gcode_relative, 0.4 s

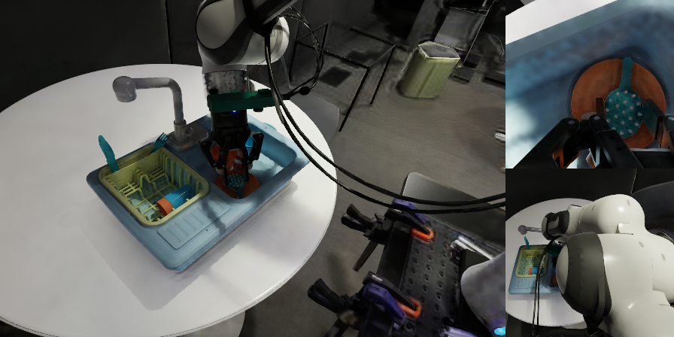R 535 34 64, -41 37 -83, 63 77 3, 38. Camera 319 436 547, 29 -65 -70, -86 -49 10

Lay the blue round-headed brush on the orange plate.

G91 G1 X0.3 Y0.0 Z0.1 A-0.1 B-0.1 C-0.1 S0.0
